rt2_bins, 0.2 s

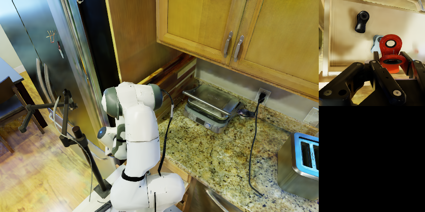R 231 338 -96, 33 -26 -91, 4 -96 29, 34. Camera -203 -220 1051, 55 45 -70, 62 -78 -1

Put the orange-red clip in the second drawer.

0 128 128 109 129 123 126 254
